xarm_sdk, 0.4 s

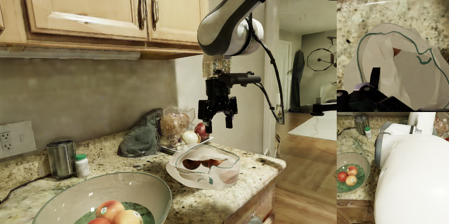R 517 -215 189, -3 4 -100, 42 91 2, 88. Camera 319 390 366, 53 -83 -17, -85 -53 -6
arm.set_servo_cartesian([516.8, -215.0, 189.1, 178.8, -2.7, 155.3])
arm.set_gripper_position(850)

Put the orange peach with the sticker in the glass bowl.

arm.set_servo_cartesian([543.0, -268.8, 144.4, 179.5, -1.1, 146.2])
